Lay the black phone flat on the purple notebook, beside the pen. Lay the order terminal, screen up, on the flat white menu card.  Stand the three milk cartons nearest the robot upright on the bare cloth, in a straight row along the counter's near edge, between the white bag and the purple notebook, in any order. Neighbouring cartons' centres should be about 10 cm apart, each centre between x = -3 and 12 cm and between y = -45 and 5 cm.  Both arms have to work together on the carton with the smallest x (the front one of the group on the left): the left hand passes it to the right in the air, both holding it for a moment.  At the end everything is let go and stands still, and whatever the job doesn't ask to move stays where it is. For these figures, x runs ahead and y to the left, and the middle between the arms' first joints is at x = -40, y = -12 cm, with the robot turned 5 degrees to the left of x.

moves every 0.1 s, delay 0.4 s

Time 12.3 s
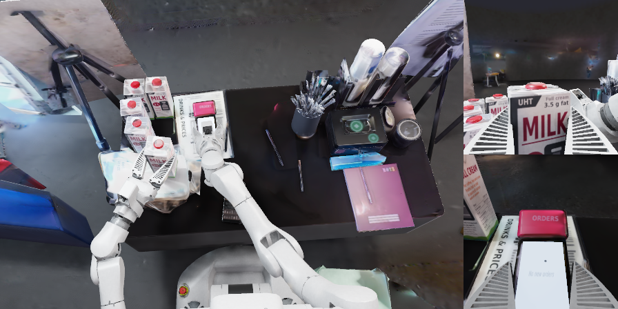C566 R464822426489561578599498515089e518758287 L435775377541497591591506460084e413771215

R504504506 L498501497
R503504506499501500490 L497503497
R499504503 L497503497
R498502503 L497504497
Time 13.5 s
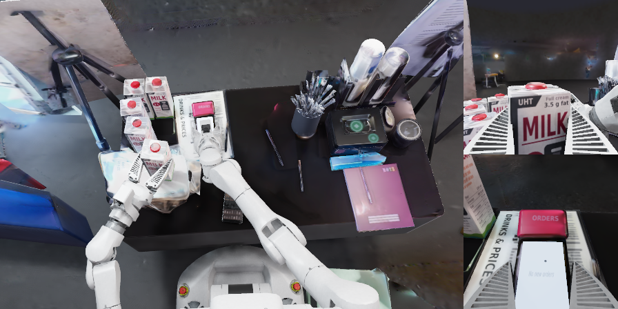C566 R462826428489563577599499515089e520755294 L433774374541497591591507459084e413770214

hold
hold
hold
hold
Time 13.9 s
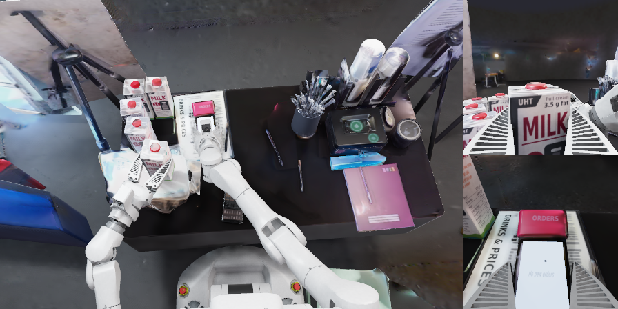C566 R462826428489563577599499515089e520755294 L432775374541497591591507459084e412770214

R500501499500500500521
R500501500500500500521
R500501500500500499520
R500500500500500500505
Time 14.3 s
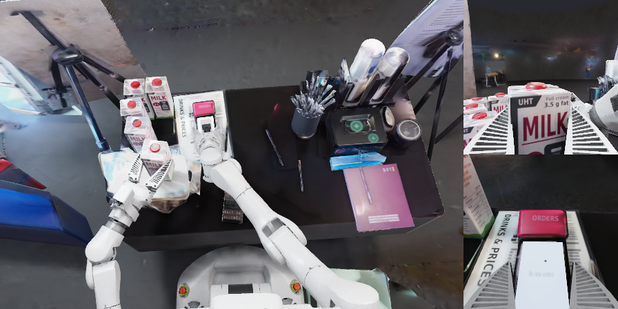C566 R462826428489563577599499515089e520755294 L432775374541497591591507459084e412770214

R499498501
hold
hold
R502489496500499500500
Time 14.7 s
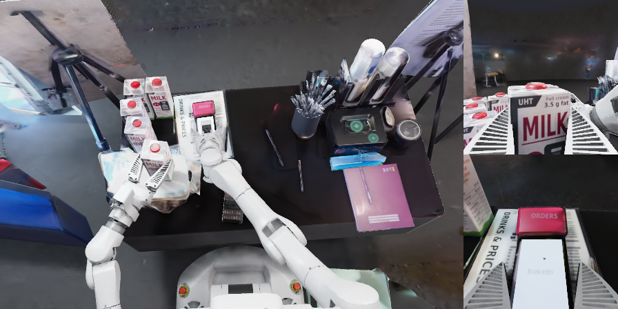C566 R462827428490563577599498515108e520755294 L432775374541497591591507459084e412770214

R504479491
R510475486500497500500
R514474484501496500500e525523490
R513485489e521516494
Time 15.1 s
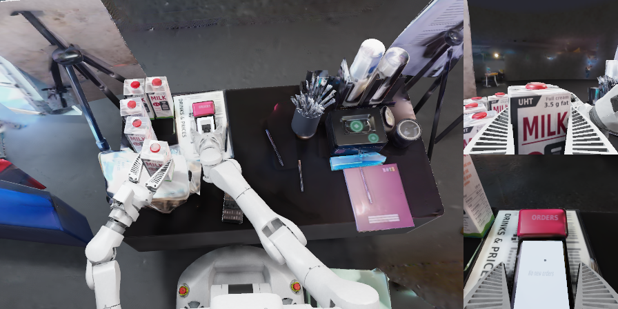C566 R462824428489563577599499516108e521757293 L432775374541497591591506459084e412770214

R516486490502497499500 L507500486500501500490
R519479487503495500500 L513501473
R516486489503496500500 L511499476
R517490491503496501500 L517499481500502500490
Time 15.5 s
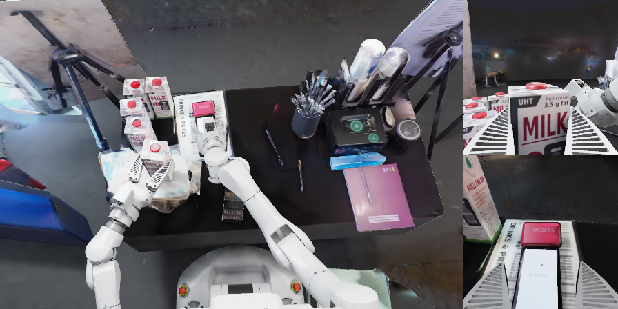C566 R465814423486561578598499519108e528764290 L432775374541497591591506459084e413769212

R518487490503495501500 L526500481
R522487491503495500500 L530500480501503500490
R522487491504495501500 L530500484501503500490
R523486491504495501500 L533500487501503500490
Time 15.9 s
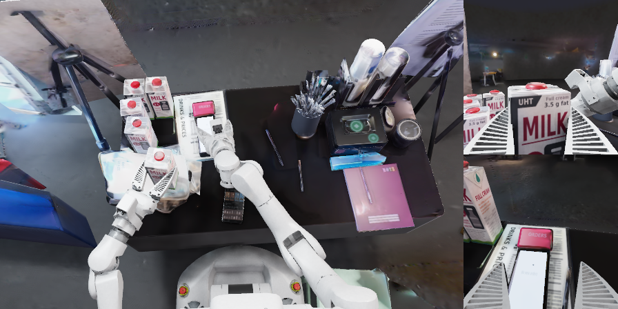C566 R471806419480557580597498525108e537769287 L437776366543498590590506457084e415767206

R523488490504495501500 L533499489501503500490
R523487490504495501500 L532500491501503500490
R524487490504495501500 L534500492501503500490
R523486492504495501500 L533499493501503500490
